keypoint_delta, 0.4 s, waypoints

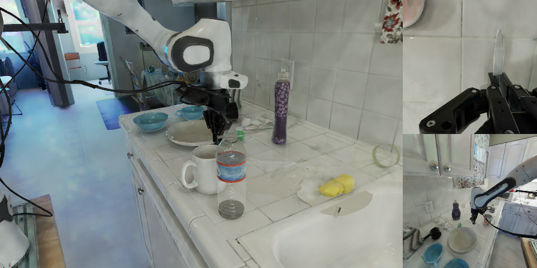R 29 348 781, 0 100 2, -47 -2 88, 9. Camera 405, -2 38 92, 100 6 0

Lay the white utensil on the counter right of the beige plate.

R504535496500499505507500489
